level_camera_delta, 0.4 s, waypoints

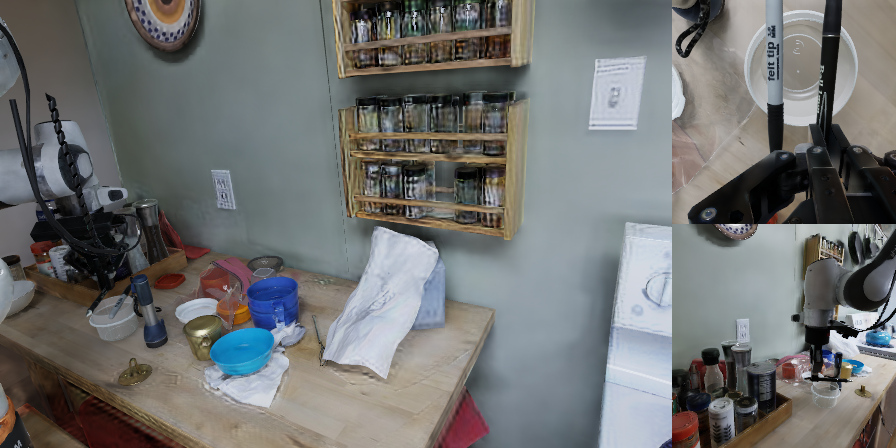R -536 414 876, 2 100 0, -99 2 -12, 10. Camera 516, -3 34 94, 100 9 0

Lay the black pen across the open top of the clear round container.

R500515505499498503491
